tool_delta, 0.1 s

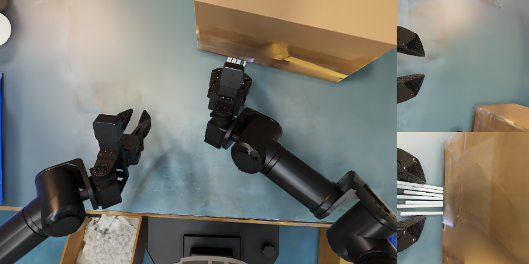R 54 863 218, 17 72 68, 97 0 -25, 55. L -204 792 95, 7 72 69, 100 0 -10, 29. Camera 871, -5 100 5, 100 5 0

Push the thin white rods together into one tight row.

R498500499500499500490 L500500500500500500501
